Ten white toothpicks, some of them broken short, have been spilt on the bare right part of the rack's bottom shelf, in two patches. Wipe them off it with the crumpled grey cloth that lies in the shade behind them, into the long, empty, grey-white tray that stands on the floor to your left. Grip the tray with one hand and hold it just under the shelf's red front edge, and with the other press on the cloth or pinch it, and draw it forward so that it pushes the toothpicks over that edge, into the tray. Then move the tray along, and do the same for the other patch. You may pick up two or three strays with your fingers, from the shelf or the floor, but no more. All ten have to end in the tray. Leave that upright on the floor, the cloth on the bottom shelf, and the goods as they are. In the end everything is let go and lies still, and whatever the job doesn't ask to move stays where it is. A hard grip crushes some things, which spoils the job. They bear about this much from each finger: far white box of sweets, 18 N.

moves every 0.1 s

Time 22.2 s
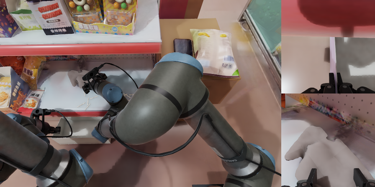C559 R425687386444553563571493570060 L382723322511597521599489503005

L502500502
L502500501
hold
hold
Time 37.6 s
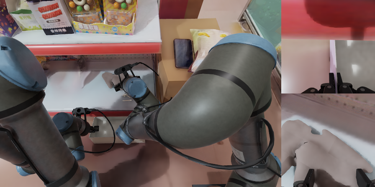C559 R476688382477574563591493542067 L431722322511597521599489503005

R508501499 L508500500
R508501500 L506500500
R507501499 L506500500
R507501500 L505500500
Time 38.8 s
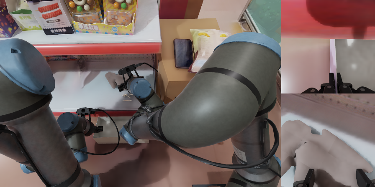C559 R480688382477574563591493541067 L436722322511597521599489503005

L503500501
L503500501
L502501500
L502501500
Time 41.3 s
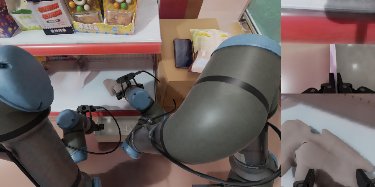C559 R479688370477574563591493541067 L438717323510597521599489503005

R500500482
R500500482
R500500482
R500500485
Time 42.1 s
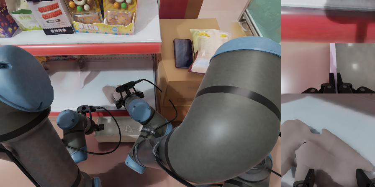C559 R479688358477574563591493541067 L438717322510597521599489503005

R499500482
R499500482
R500500482
R500500484
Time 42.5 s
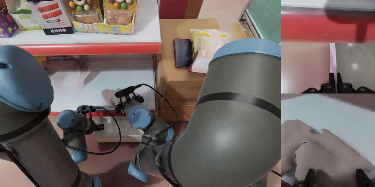C559 R479688352477574563591493541067 L438717322510597521599489503005

R500500484
R500500484
R500500483
R500500484
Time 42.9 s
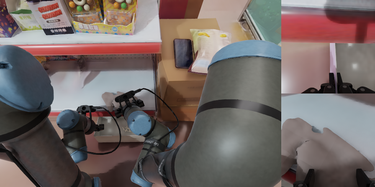C559 R479689346477574563591493541067 L438717322510597521599489503005

R499499490
R500499496
R500498506
R499498511
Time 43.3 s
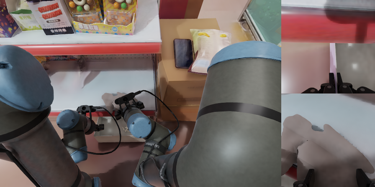C559 R479689345477574563591493541067 L438717322510597521599489503005

R499498516 L500504500
R499499516 L500508500
R500499517 L500511500
R500500517 L500511500
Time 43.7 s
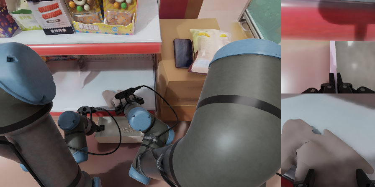C559 R479688351477574563591493541067 L438720322511597521599489503005

R500500516 L499510501
R500500515 L499509501
R500500509 L499505502
R500500509 L500502502500500501495
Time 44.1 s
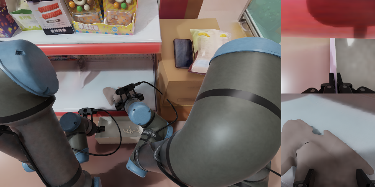C559 R479688356477574563591493541067 L438722322510597521599489503005

R500500508 L500500502500500503514
R500500511 L500500501500500504500
R500500506
R500498505 L499500501501500503493
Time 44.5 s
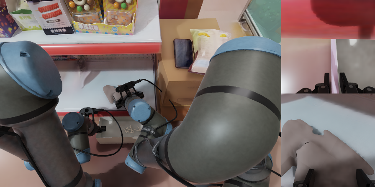C559 R479688359477574563591493541067 L438723322507598520600492503019

R500495503 L499500501501500503486
R500494504 L499500501500500504487
R499492502
R499492501
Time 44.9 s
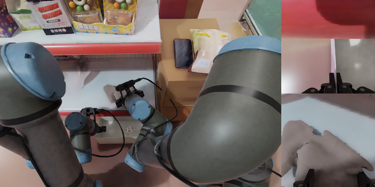C559 R479687360478575563591493541067 L438723322504598520600496503005

R499491500
R499492500
R499493500
R499494499
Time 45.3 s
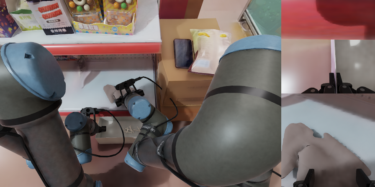C559 R479685360478575563591493541067 L438723322504598520600496503005

R499494499
R499494499
R499494500
R499495500
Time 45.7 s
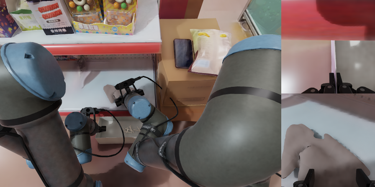C559 R479684359477575563591493541067 L438723322503598521600496503005

R499495500
R499495500
R499494500
R499494500
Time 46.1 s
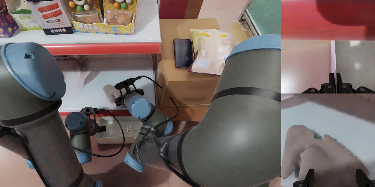C559 R479683359477575563591493541067 L438723322503598521600496503005

R499495500
R499495500
R499495500
R499494500
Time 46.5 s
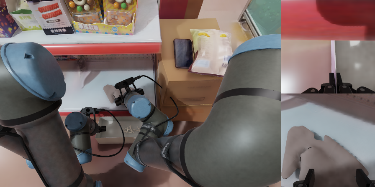C559 R479682359477575563591493541067 L438723322503598521600496503005

R499496500
R499497500
R499498500
R499497500
R500498500
hold
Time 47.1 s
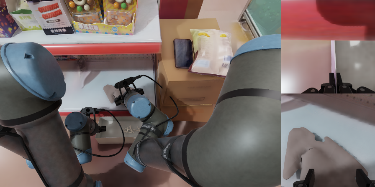C559 R479681359477574563591493541067 L438723322503598521600496503005

hold
hold
hold
R499499498499501500500
R495498490496501500500
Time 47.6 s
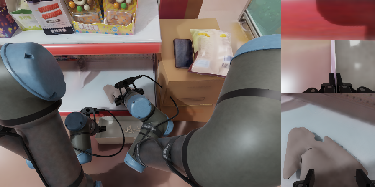C559 R479681358478575563591493541067 L438723322503598521600496503005

R491496479493500500500
R487494468489500499500
R488492458486500498500
R490490450484501498500
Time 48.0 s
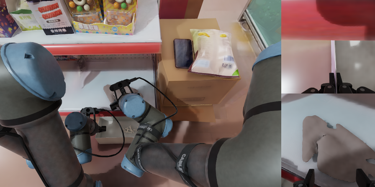C559 R475679347479583551591497541067 L438723322503598521600496503005

R495488445484502497500
R500486443484503496500
R506486443484504495500
R510485447485504495500
